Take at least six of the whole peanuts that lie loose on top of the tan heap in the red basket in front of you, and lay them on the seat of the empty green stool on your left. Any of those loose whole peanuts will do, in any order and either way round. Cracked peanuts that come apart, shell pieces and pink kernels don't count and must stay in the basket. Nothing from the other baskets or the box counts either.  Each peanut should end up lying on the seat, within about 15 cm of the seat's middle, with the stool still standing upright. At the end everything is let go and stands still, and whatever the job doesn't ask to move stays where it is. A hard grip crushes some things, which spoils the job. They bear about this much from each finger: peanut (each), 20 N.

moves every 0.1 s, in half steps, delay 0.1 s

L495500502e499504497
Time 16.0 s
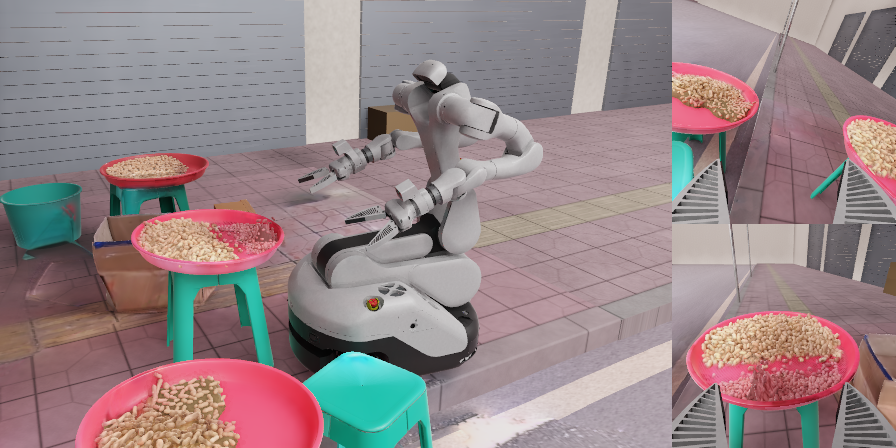C520 R471650775413536466463499593119e631610813 L514653656412536468456467584119e663610725

L481504512505502504500e493518491
L462508525508504507500e485536484
L439512540514508509500e475554474
L418510556517512512500e464570464
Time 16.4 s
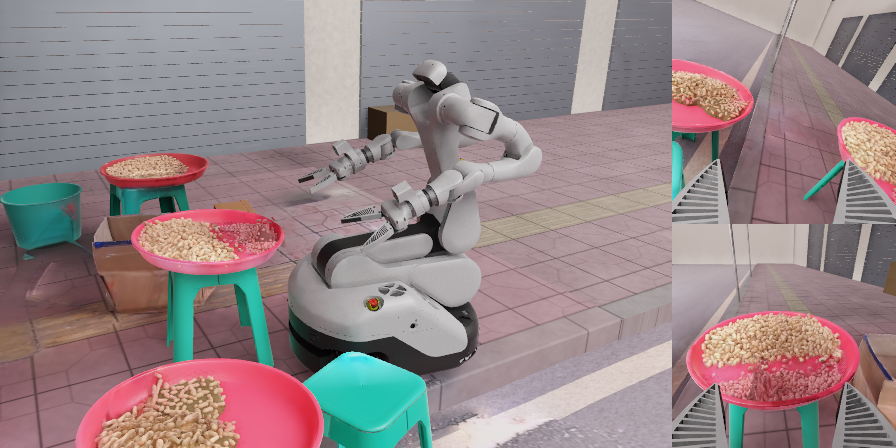C520 R471650775413536466463499593119e631610813 L508654660410535472459461583119e659616722

L400506573519516513500e451582453
L386504587519520513500e439588444
L376498602517524512500e423592436
L369494617513530511500e408592429
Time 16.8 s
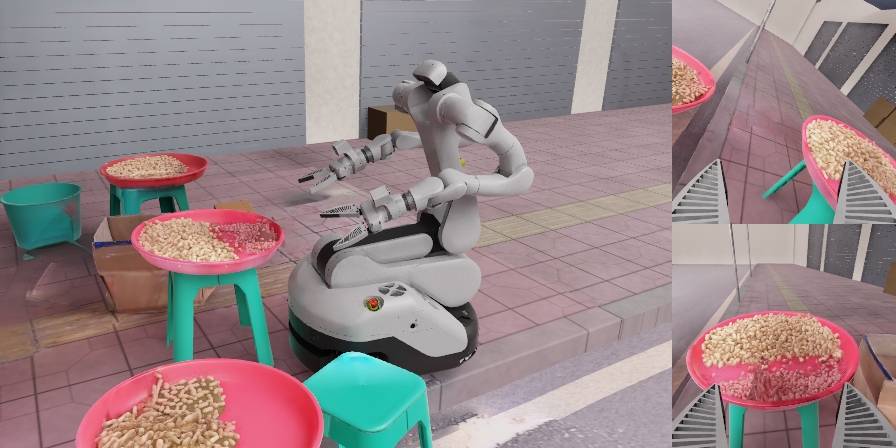C520 R471650775413536466463499593119e631610813 L490655674406530486471449581119e651629714

L367490629510534508500e393588419
L371488635504536506500e378578412
L380488635499538502500e368566406
L392492629492540499500e358550403
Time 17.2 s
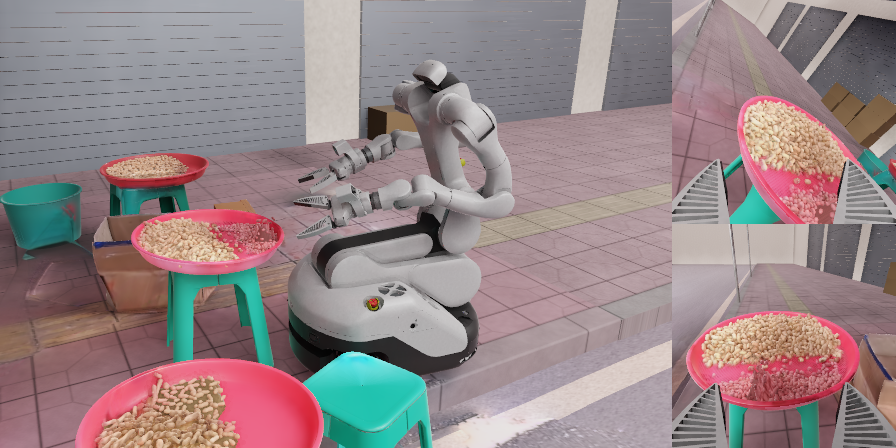C520 R471650775413536466463499593119e631610813 L463655704405527513495442581119e627646697

L403498618484540497500e353532401
L414508599479536494500e351512400
L423516572473534492500e353494401
L432524542467530492500e358476405
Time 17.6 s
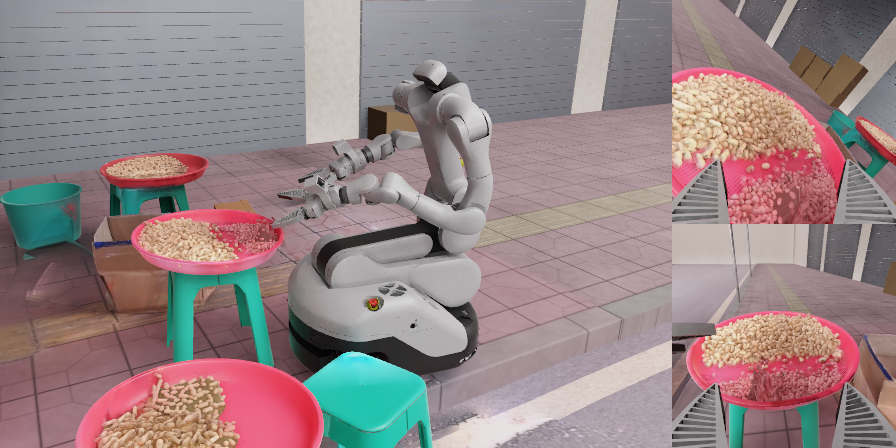C520 R471650775413536466463499593119e631610813 L448657725411533532512449585119e603650681

L437526511461524490500e365460409
L442528484459518490500e375448415
L443524456461512490500e388438422
L447520434461508490500e403432432
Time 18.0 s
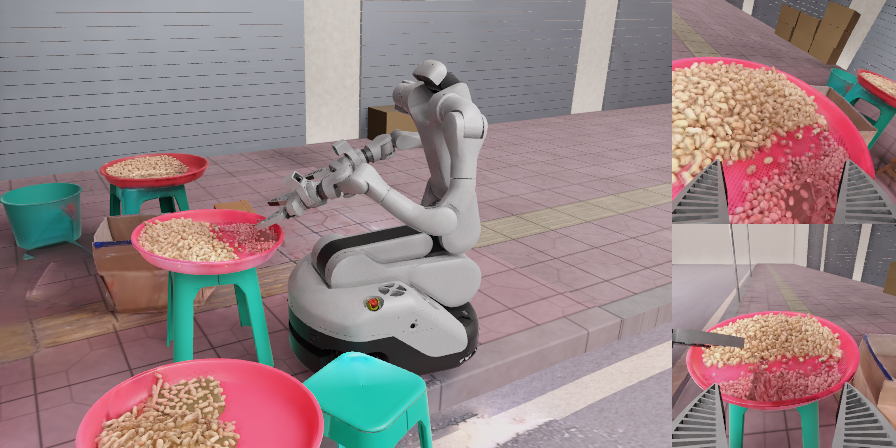C520 R471650775413536466463499593119e631610813 L436664727421550535524472593119e576642663

L450512419463504491500e415430440
L456502414467502492500e432432448
L462496416472500494500e445438457
L471494426476500496500e459448466
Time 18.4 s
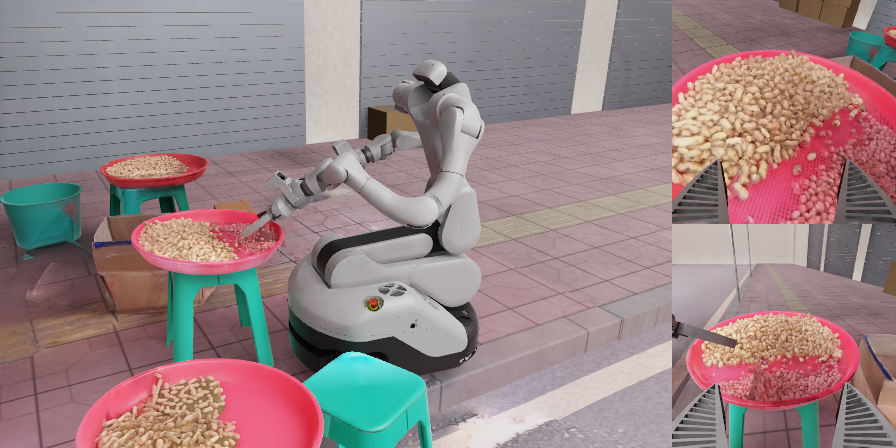C520 R471650775413536466463499593119e631610813 L428667713425561525525492596119e562630653

L480494442482498498500e473460475
L487494464490498499500e484476486
L493498483e492488493
L499500496
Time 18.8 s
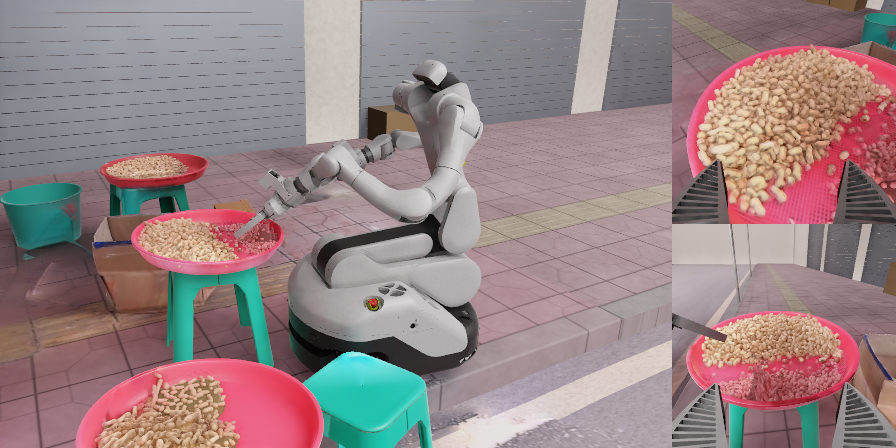C520 R471650775413536466463499593119e631610813 L425666705425563519524499597119e558624649

L503502499
hold
hold
hold
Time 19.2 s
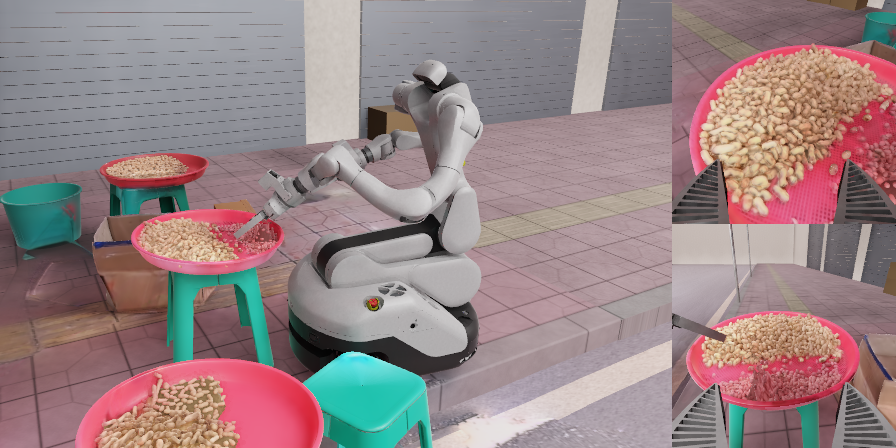C520 R471650775413536466463499593119e631610813 L425666705425564519524500597119e557624649

hold
L473514499500494500460
L446526498500488500460
L449516499499490502460
L449518499501490504462e470486513
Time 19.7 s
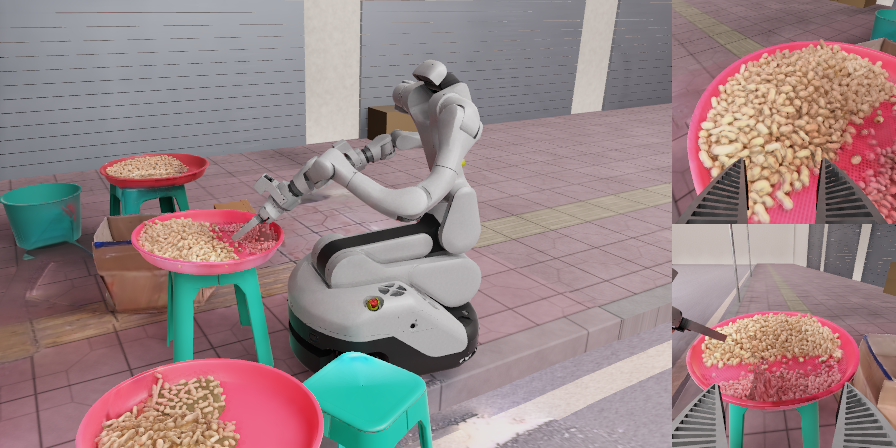C520 R471650775413536466463499593119e631610813 L420670704425564516520500598071e554624651

L442530496501486504470e468486518
L454520492501490503493
L462516495501490503500
L459526496499486504500
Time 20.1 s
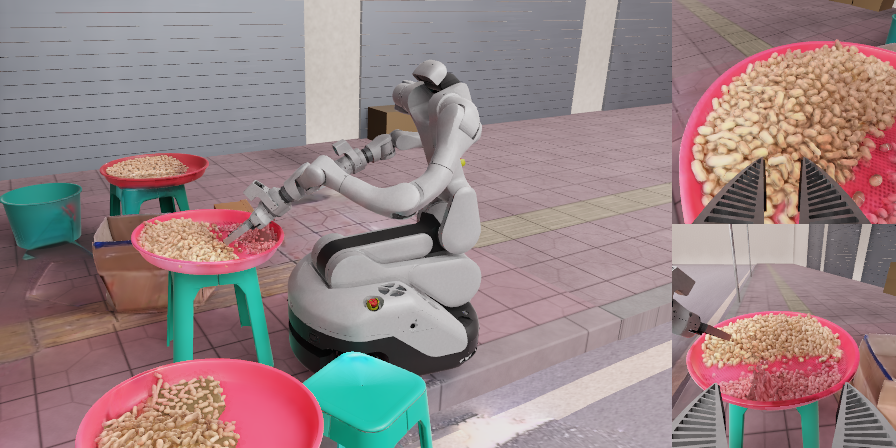C520 R471650775413536466463499593119e631610813 L412675704423563510513500599036e549622655

L463532502499484502500
L469526504501484503500
L478518503501484504500
L486516504501484503500
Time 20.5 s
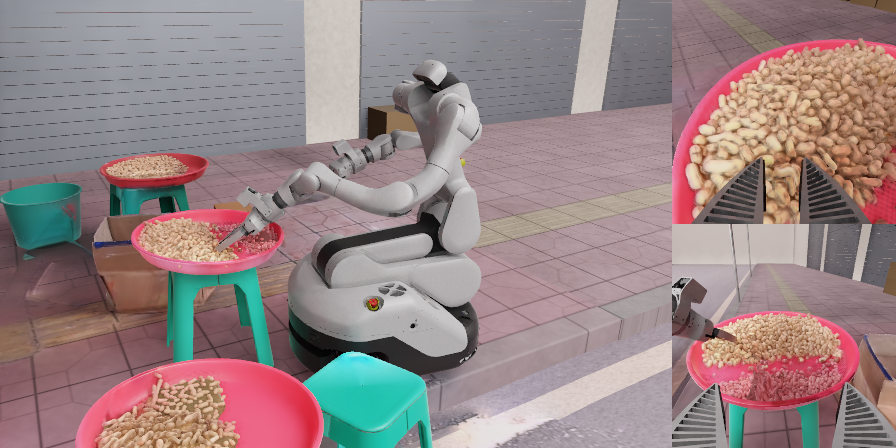C520 R471650775413536466463499593119e631610813 L405681703421562501501500600037e545623662

L494516504502490501500
L494514504
L496510499
L497510501
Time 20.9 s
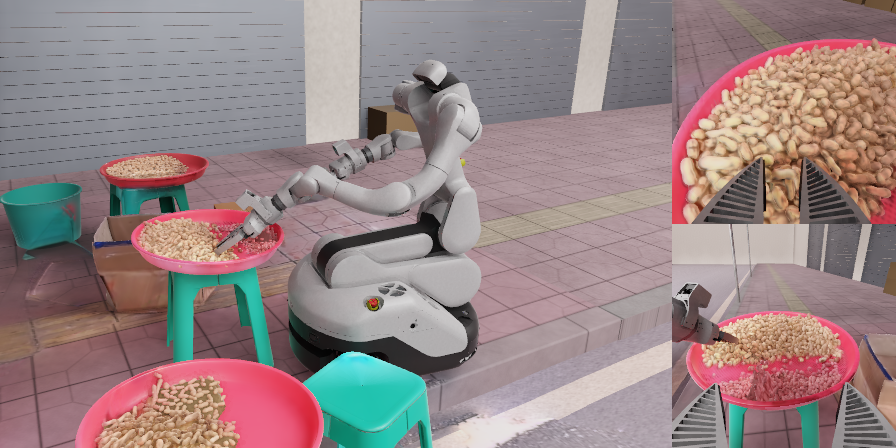C520 R471650775413536466463499593119e631610813 L404683703421562498497500600037e545625665

L497506501499500502494
L499506502499500502494
L500506500
L500508500
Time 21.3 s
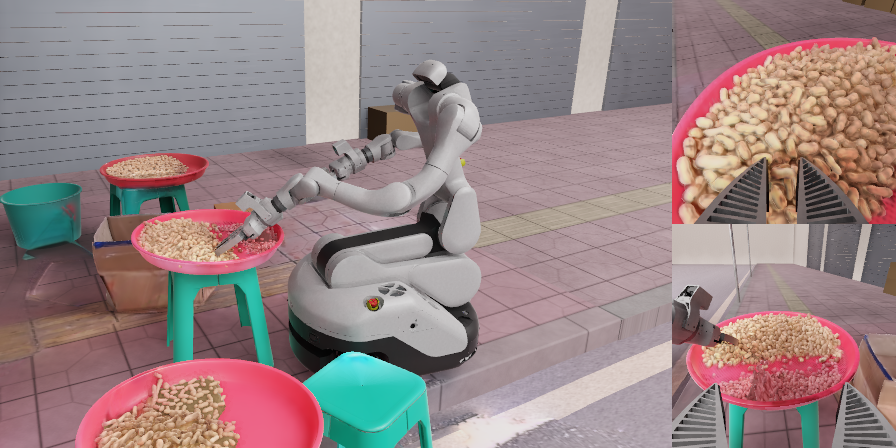C520 R471650775413536466463499593119e631610813 L403684703421561498497500600030e545625665

L501506498500500500495
L503506499500500500495
L503506499
L502506501
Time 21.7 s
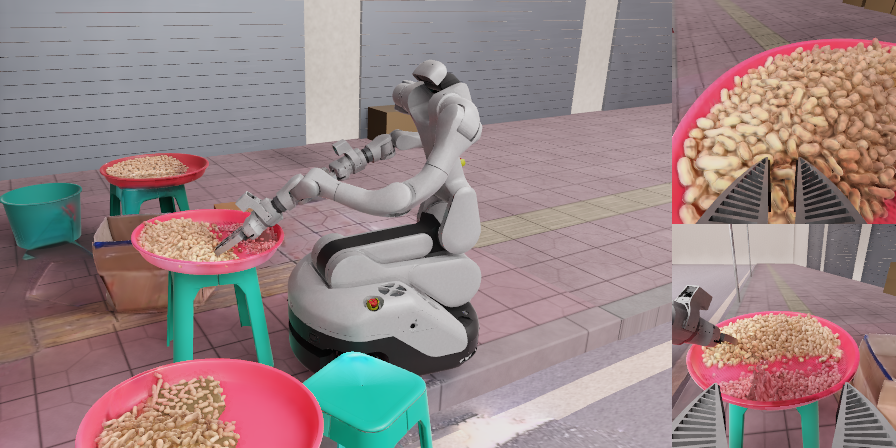C520 R471650775413536466463499593119e631610813 L403684703421561498497500600026e545625665

L502506501
L502506501
L502482501
L502458501
L500422500
L497400501
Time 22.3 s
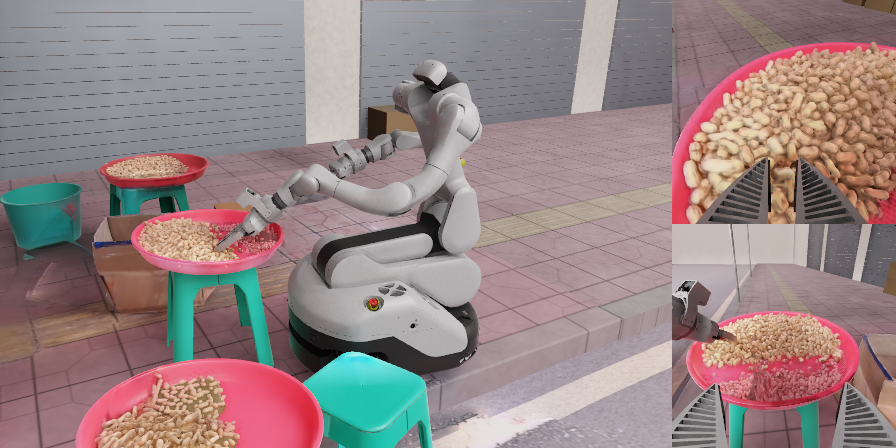C520 R471650775413536466463499593119e631610813 L404678702421562497496500600026e544624664

L496430505
L497472508
L501496504
L499496502
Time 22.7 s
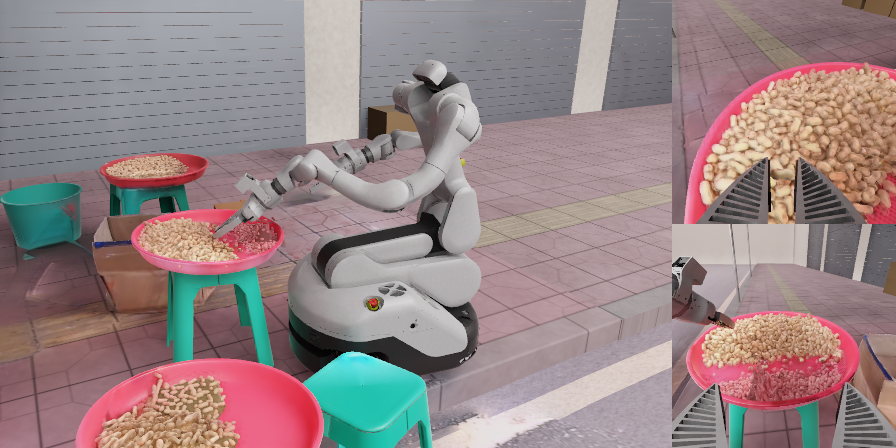C520 R471650775413536466463499593119e631610813 L404669703421561498497500600026e543623664

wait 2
L498496499e499502502
L495492485506494502500e507510505
L491486465511488506500e518524509
L491488442516482510500e532538511
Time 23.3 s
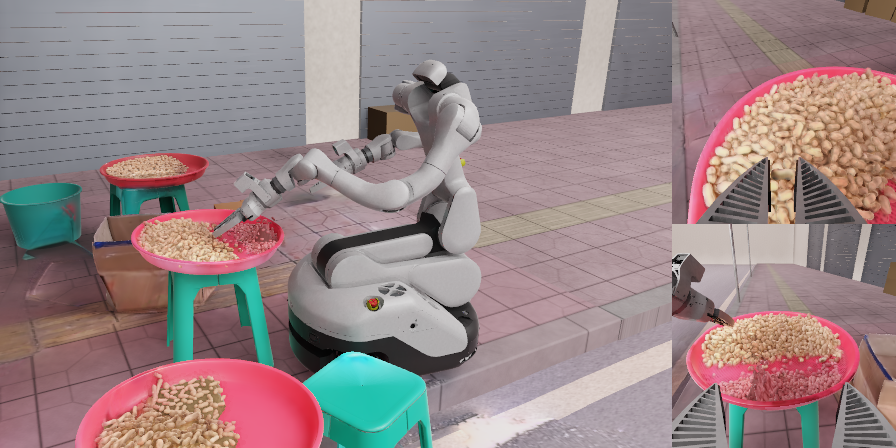C520 R471650775413536466463499593119e631610813 L403667700420560497494497600026e544624665

L497494418519476513500e545548516
L509506386519470511500e557556520
L528524351520464509500e565560525
L553546321518458509500e577562529
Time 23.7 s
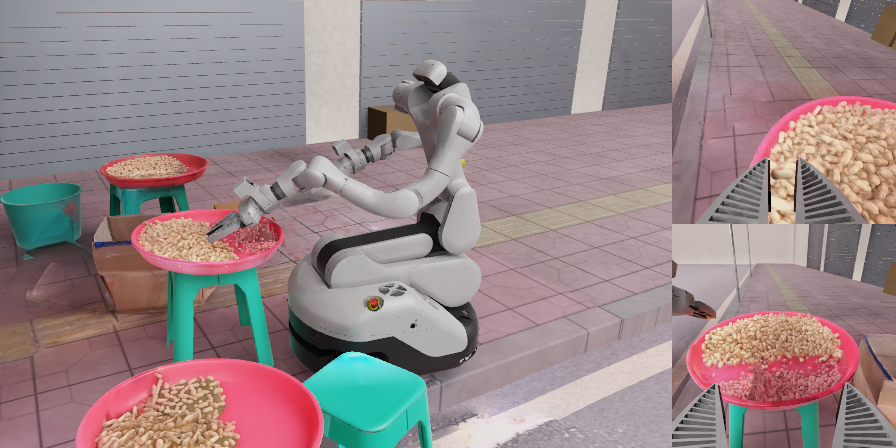C520 R471650775413536466463499593119e631610813 L403665674417553486473482595026e555634668

L588574296513454505500e590562534
L627600276509450499500e597560539
L667620269506448494500e602554543
L706634274501450490500e607546547
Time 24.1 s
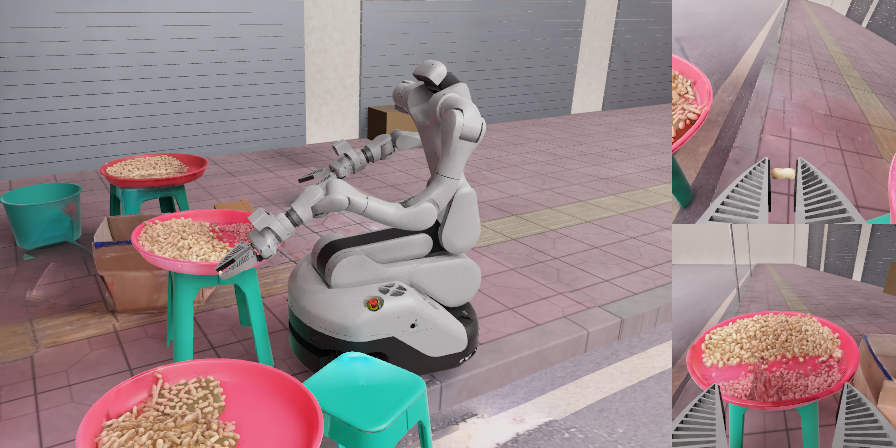C520 R471650775413536466463499593119e631610813 L422678633423553465446476581026e569644673

L635588376499472491500e567526532
L652586391498472489500e565520532
L711596350495462485500e580520539
L664576391495474485500e560514528
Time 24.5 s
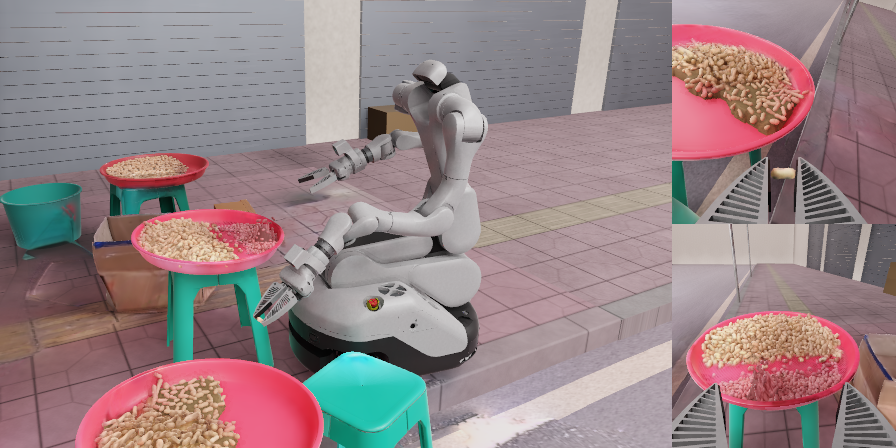C520 R471650775413536466463499593119e631610813 L463700594443558442422483560026e586650681

L657566424496480486500e556510528
L698566403493474483500e564508534
L726572402491470478500e570506536
L668550441493480483500e551502529
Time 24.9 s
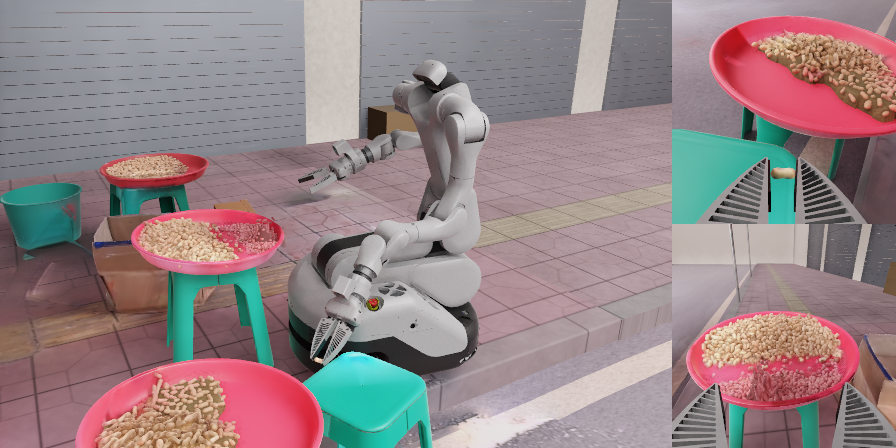C520 R471650775413536466463499593119e631610813 L494710579458561433413493549026e597652686

L603528467495490490500e532500518
L543510488498496495500e514500509
L511502498
L505500498
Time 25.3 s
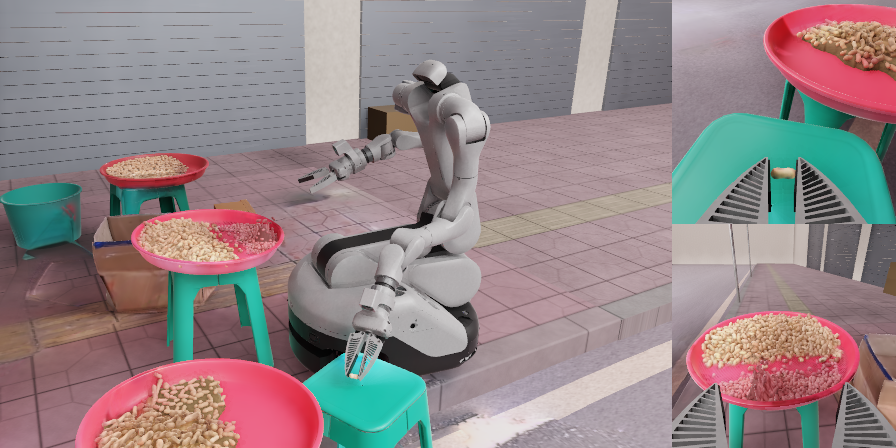C520 R471650775413536466463499593119e631610813 L512716573466561429410499543026e603652689

hold
hold
hold
hold
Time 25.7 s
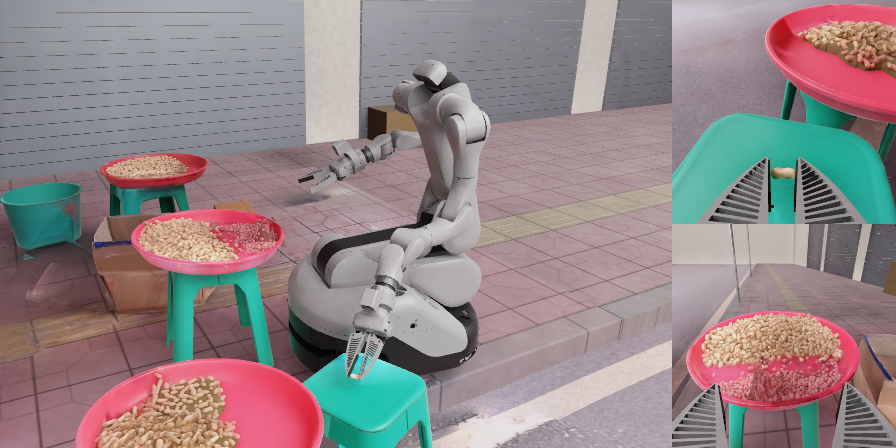C520 R471650775413536466463499593119e631610813 L512715572467561428409500542026e603652689

hold
L502510501
L502520501
L501528503
L499528502
L498522499e513498481
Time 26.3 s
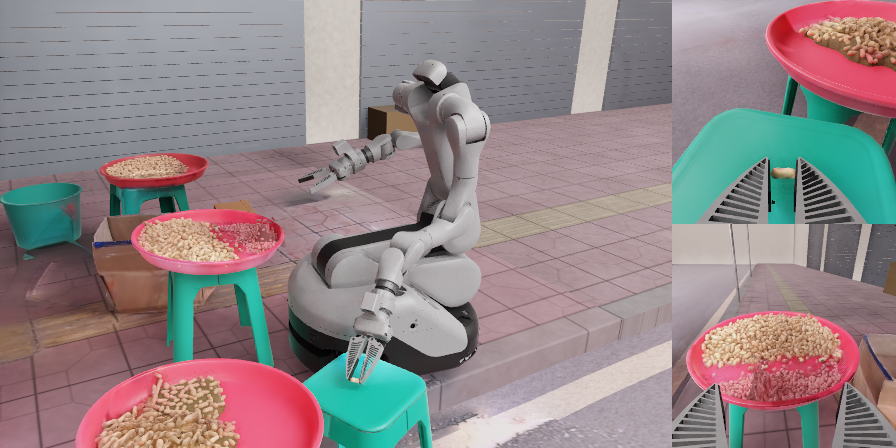C520 R471650775413536466463499593119e631610813 L512720573467561428409500542026e603652689

L498514499e516498480
L504506495500500500509
L503502499500500500509
L500500500500500500506
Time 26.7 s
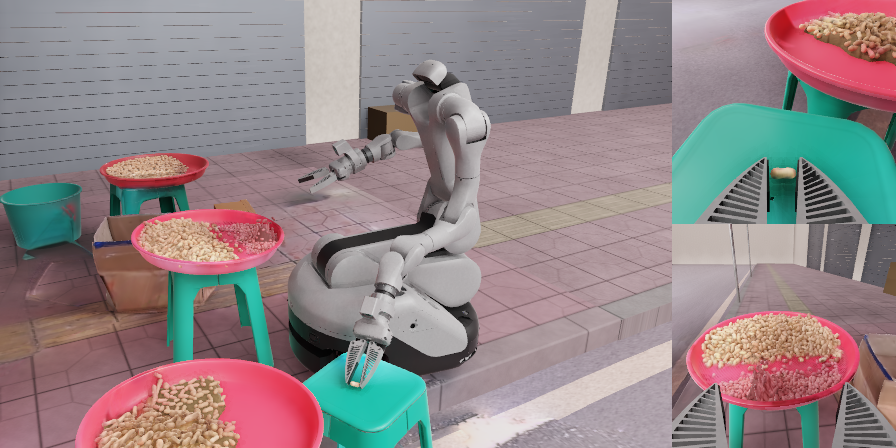C520 R471650775413536466463499593119e631610813 L512721572467561428409500542031e604652687

hold
L499486502
L499470502e512498490
L497448501502500501490e512498490
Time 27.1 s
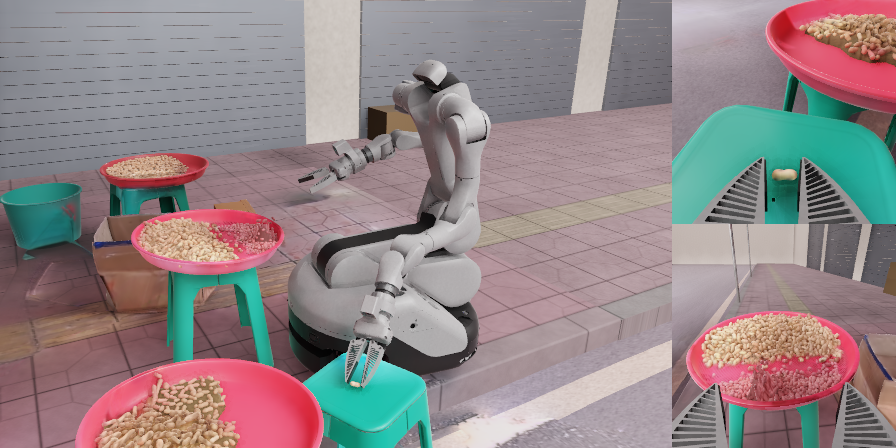C520 R471650775413536466463499593119e631610813 L512719573467561428409500542034e605652687

L501436496500502500490
L501456498500502500495
L505486498
L503500499
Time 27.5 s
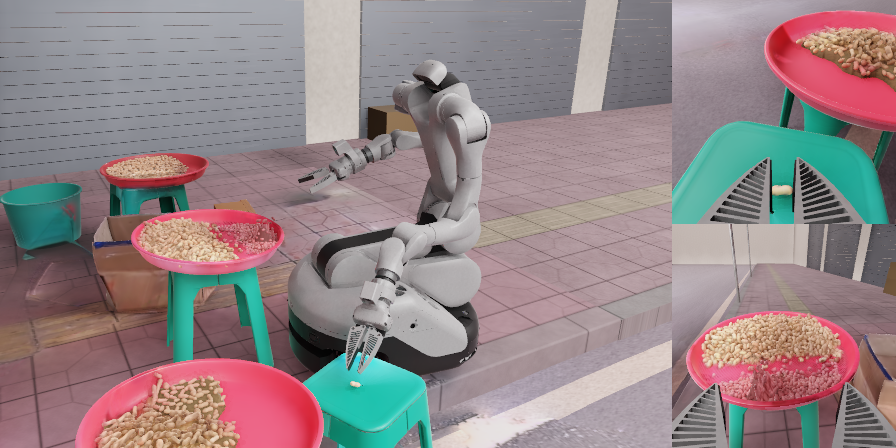C520 R471650775413536466463499593119e631610813 L512711573466561429410500543023e606652685

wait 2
L483494505499502502500e496500499
L432478525500510506500e484500490
L359452556502522513500e466500475
L300424586502534518500e450496463
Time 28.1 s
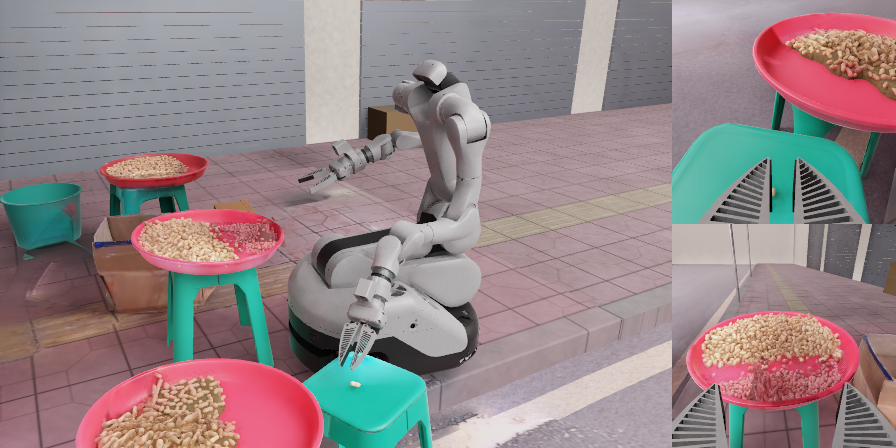C520 R471650775413536466463499593119e631610813 L503708577461561431412497547023e604651684

L263402622501544522500e438492454
L247382662501554522500e428486447
L254374701500560519500e421480442
L356416623498536512500e450486463
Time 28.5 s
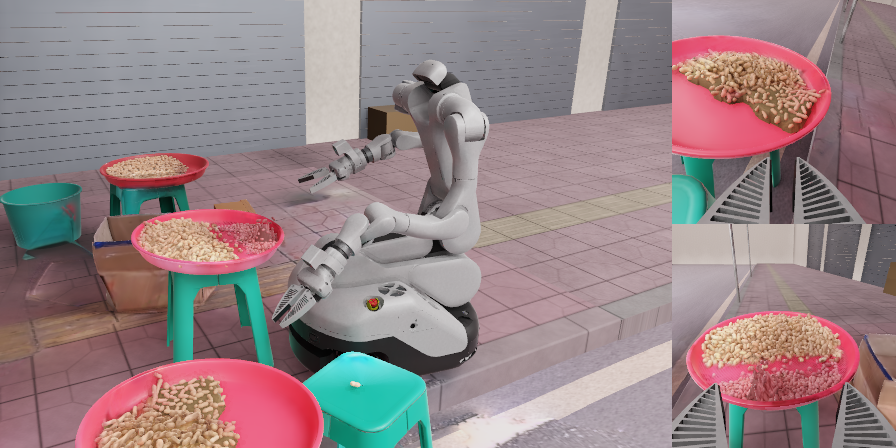C520 R471650775413536466463499593119e631610813 L456690607433555451434485573023e592650676

L376420638495538509500e449482465
L357412717494556506500e431472454
L358406774492570506500e420460446
L406432757487566502500e423456447
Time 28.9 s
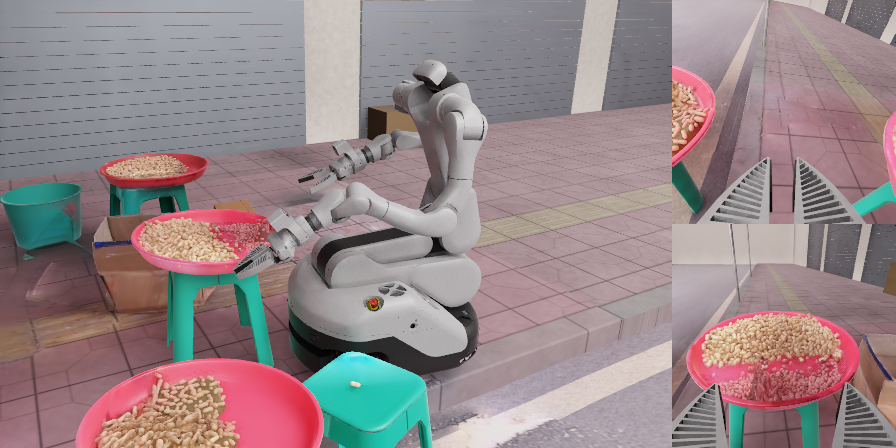C520 R471650775413536466463499593119e631610813 L424671654415549482471484594023e578644666

L451466739485560495500e430454452
L489494709484554490500e437452456
L514516669483548490500e448454462
L530532630483540488500e458460468
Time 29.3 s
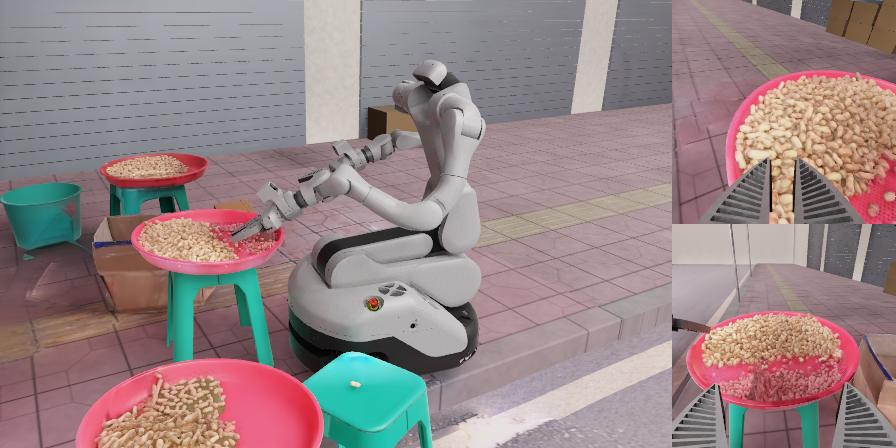C520 R471650775413536466463499593119e631610813 L420670701417554512510494599023e566636658

L536538596486532486500e466466475
L531532562489522490500e475472481
L519518530493514495500e486482486
L506506506496506499500e496492494
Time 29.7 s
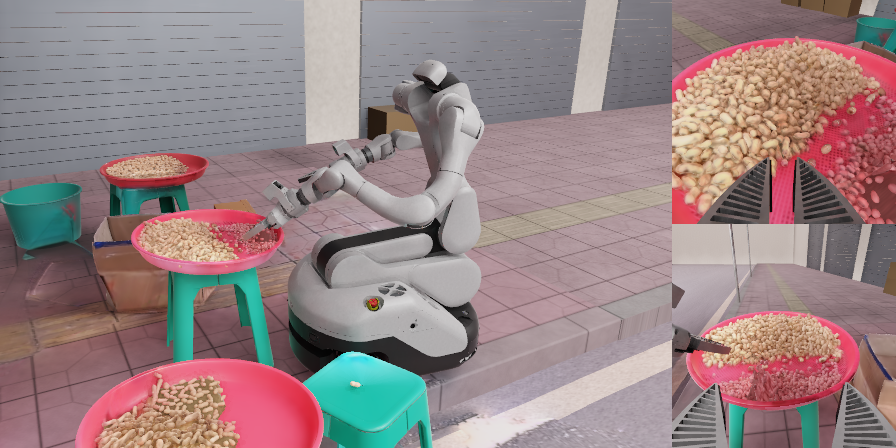C520 R471650775413536466463499593119e631610813 L426677716424561522527498596023e561631655

hold
hold
hold
hold
hold
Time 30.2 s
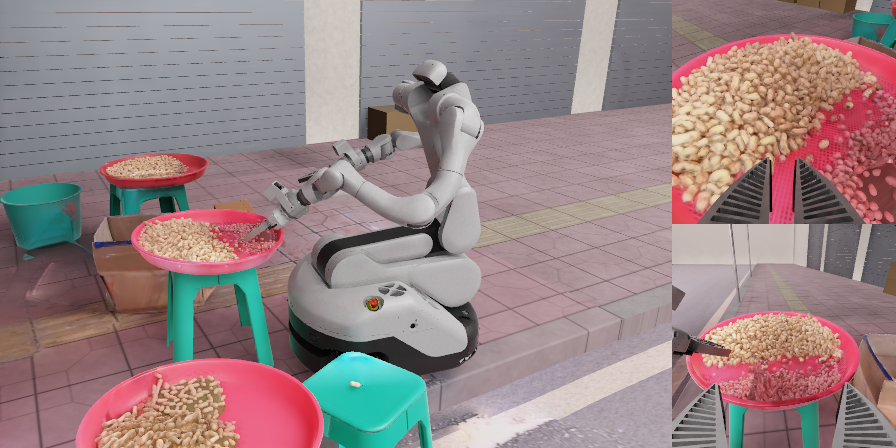C520 R471650775413536466463499593119e631610813 L427677716424561522528499596023e560630654

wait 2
L471510509
L445520517
L449510512
L452508510
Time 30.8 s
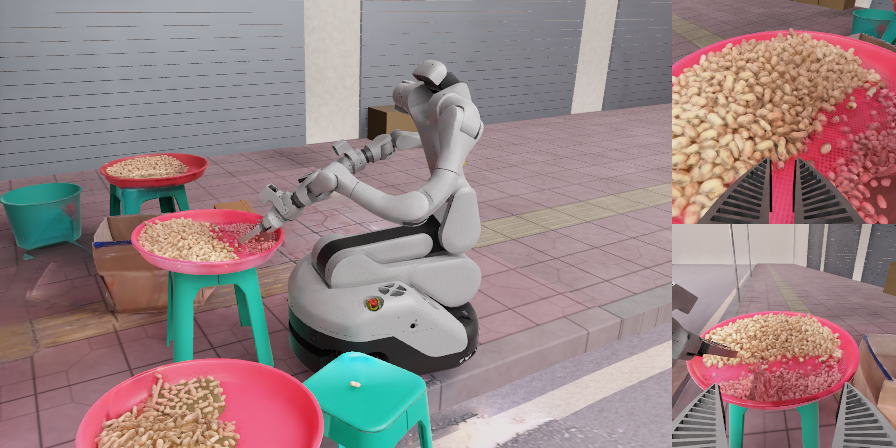C520 R471650775413536466463499593119e631610813 L421680719425562523529500596023e556629656

L449518512
L454520511
L461516507
L473514505
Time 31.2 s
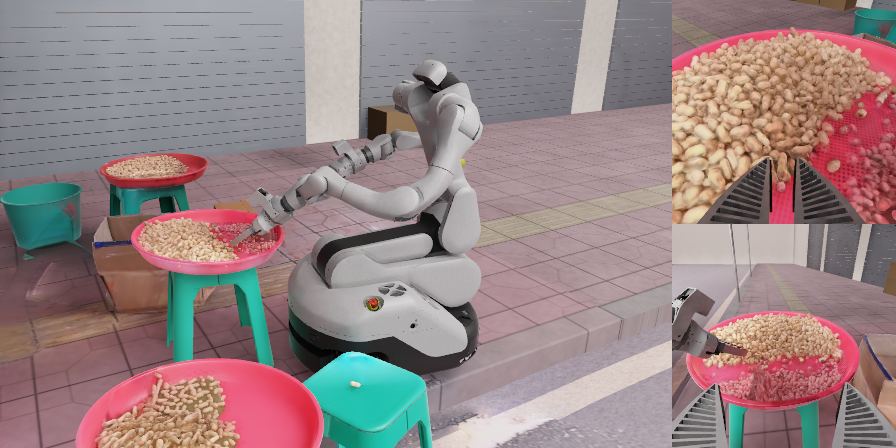C520 R471650775413536466463499593119e631610813 L413685721425562522529500596023e549626660

L480512503
L486510504
L490510503
L494508500
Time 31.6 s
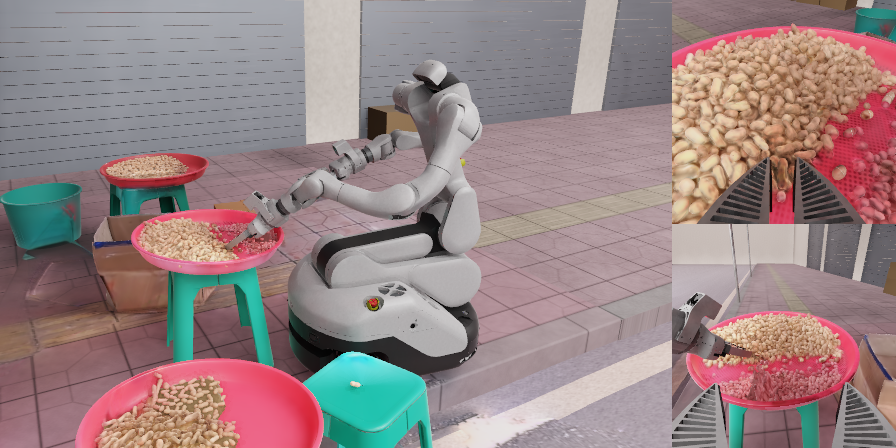C520 R471650775413536466463499593119e631610813 L410688722425562522528500596023e547625662

L496506499
L498504499500498500494
L498504499500498500494
L498506499
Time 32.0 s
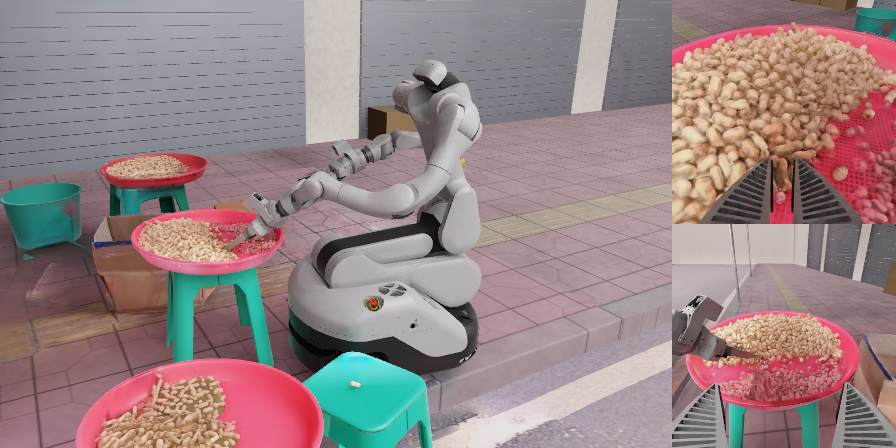C520 R471650775413536466463499593119e631610813 L409688722425562522528500596016e546625662

L499508497
L501506498500500500495
L501504498500500500495
L501504498
